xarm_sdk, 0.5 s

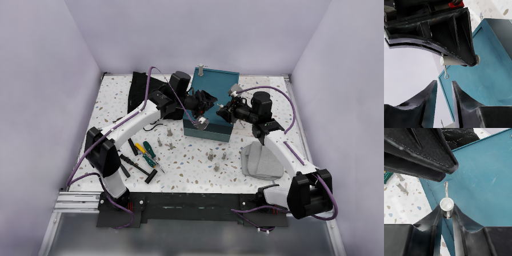R 332 -111 234, 54 80 -26, 82 -56 -3, 13. L 340 -84 279, 7 -90 -43, -29 39 -87, 19. Camera -184 -15 979, 50 2 -87, 2 -100 -1
right.set_servo_cartesian([332.4, -111.4, 234.3, -172.5, -75.1, 48.3])
right.set_gripper_position(132)
left.set_servo_cartesian([339.8, -83.6, 279.4, -115.9, -13.6, -168.8])
left.set_gripper_position(187)

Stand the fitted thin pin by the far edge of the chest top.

right.set_servo_cartesian([332.8, -111.3, 235.2, -173.1, -75.3, 48.9])
right.set_gripper_position(0)
left.set_servo_cartesian([342.6, -80.6, 280.7, -115.9, -13.9, -168.3])
left.set_gripper_position(185)
